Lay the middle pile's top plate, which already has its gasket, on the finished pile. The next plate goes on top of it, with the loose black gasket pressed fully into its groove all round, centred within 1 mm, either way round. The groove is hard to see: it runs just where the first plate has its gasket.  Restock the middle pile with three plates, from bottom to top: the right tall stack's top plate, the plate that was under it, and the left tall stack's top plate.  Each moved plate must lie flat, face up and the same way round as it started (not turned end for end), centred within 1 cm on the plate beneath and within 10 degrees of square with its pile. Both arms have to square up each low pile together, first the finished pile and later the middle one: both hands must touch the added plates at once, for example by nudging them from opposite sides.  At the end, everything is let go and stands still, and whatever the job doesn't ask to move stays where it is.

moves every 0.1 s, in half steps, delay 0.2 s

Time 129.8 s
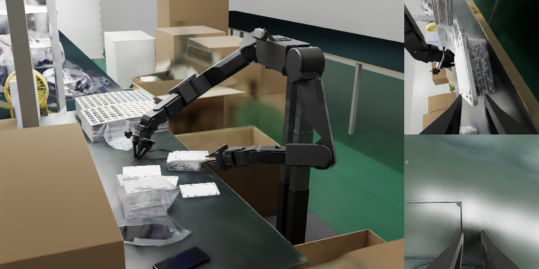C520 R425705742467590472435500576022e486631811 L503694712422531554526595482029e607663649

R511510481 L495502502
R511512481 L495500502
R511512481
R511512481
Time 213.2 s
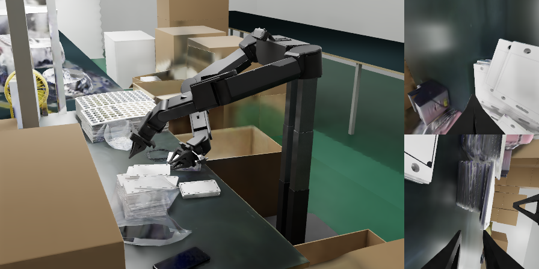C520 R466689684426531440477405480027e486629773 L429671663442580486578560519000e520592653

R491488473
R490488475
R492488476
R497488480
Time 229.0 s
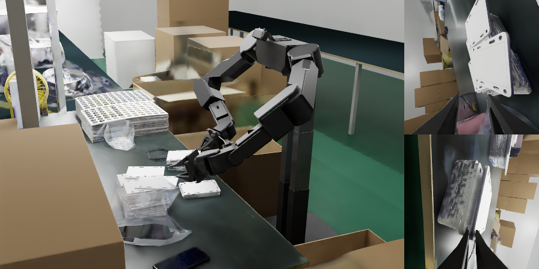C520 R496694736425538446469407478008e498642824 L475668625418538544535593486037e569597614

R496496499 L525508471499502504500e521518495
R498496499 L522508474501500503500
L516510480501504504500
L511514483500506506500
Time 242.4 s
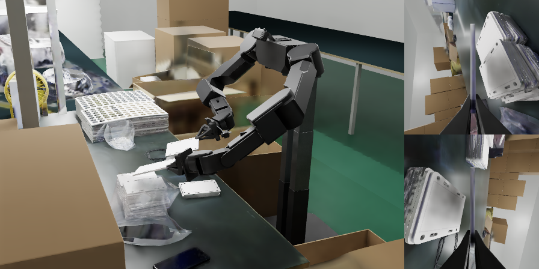C520 R492678731422531446474405483006e501644828 L468664627420531551526595484006e564601617

R495502507
R495502507
R495502507
R495502507
R496502505
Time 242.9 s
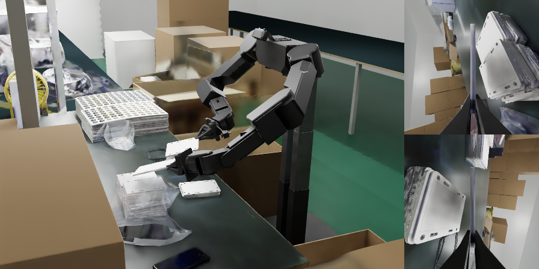C520 R492678731421530446474405483006e501644828 L468664627420531551526595484006e564601617

hold
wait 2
R503506503
R507512505
R514528509503498497500
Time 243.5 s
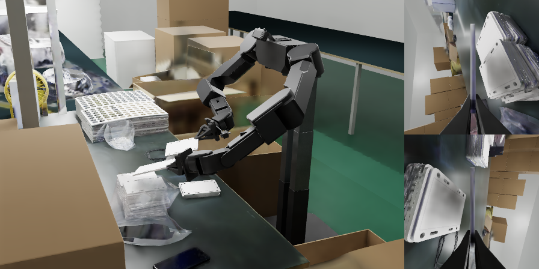C520 R491678731421530447475405483006e502644828 L468664627420531551526595484006e564601617

R517538511504496495500
R511528510
R512528509505498498514
R512530507506498496500
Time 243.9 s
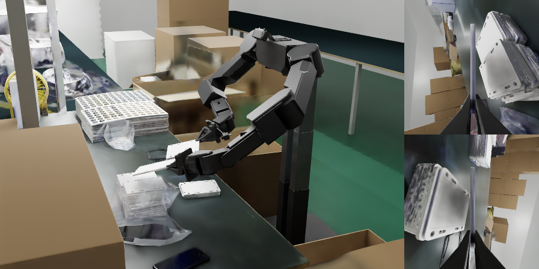C520 R493682733421531446474405484006e503645829 L468664627420531551526595484006e564601617

R512534507506498494496
R509524503504500495491
R508520503
R511522500504498495500
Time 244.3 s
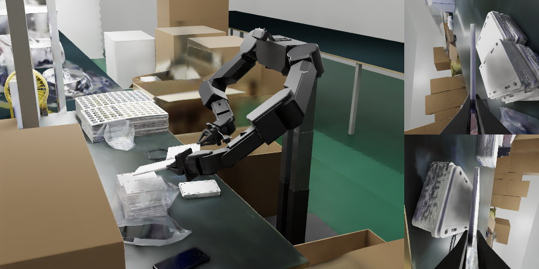C520 R494686734422533447473406481009e504646830 L468664627420531551526595484006e564601617

R511524500504498495500
R511520498
R511520498
R512520496
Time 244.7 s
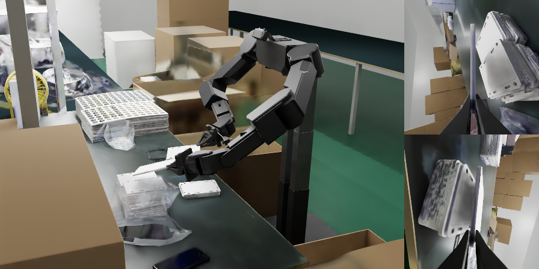C520 R494688735422535447471406481008e505646830 L468664627420531551526595484006e564601617

R510514495
R512510496
R513508494
R513508494
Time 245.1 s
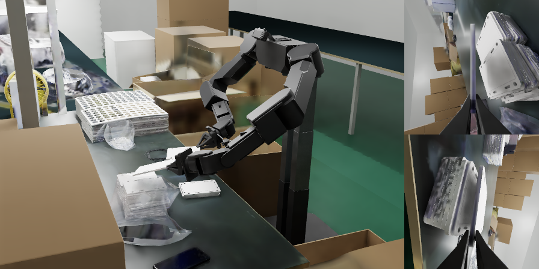C520 R493690735422535448471406480009e505647830 L468664627420531551526595484006e564601617

R513508494
R513508494
R511506493
R509502493
R505500493
R503500497
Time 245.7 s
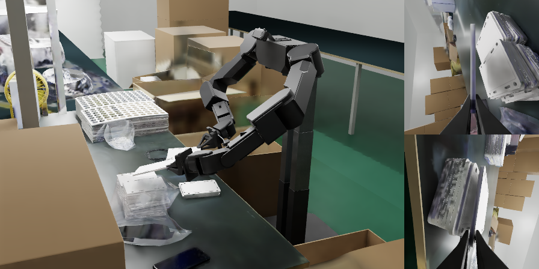C520 R494691735423536448471407480009e505647830 L468664627420531551526595484006e564601617

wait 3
R501498498
R501496498
R503492499501500498505
R506490502501500498505
R514484507 L504502518
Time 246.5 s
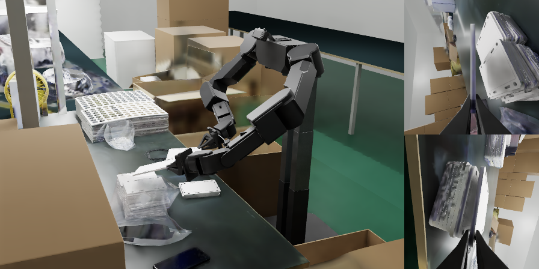C520 R495691735423536447470407479010e505647829 L468664627420531551526595484006e564601616

R521480514 L508504537
R529480521498498499510 L520506580
R526478528500500500510 L525508609502502501500
R512476532507496498516 L532508630504504499500
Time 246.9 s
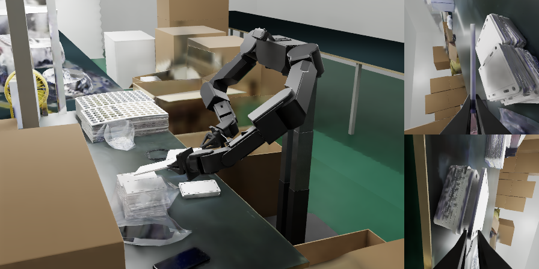C520 R499690735424537447469407479015e506648830 L469665630419532549527595483006e565600616

R503472527512490496512 L533508637505506498500
R478474526526478492496 L536508636505506498500
R452472521538470490491 L537510632504504499500e503524503
R432466522540468495490 L538514631505504498500e498532506
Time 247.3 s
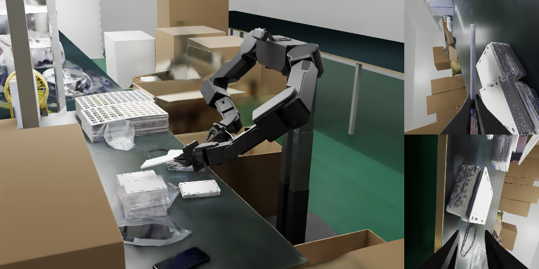C520 R504690740430547446466412468031e505643834 L473666651417531547526595483006e567600615

R436470519539464493490 L539516635510504497500
R439478523541466491490 L531506639506506500500
R432478524545466493492 L527504650506508500500
R431482522545466493494 L534510655507508498500
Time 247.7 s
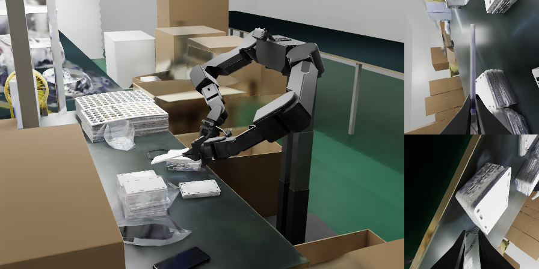C520 R496689743452571448470432433014e492625835 L480670671416533544528594482006e567604616

R423484519544468495495e458424464 L538512650507506498500
R435488510544468490495e460436447 L540518644505506498500e458564540
R436488507542470490500 L540516644505508498500e458568545
R439486504531478496500 L529516615509506499500
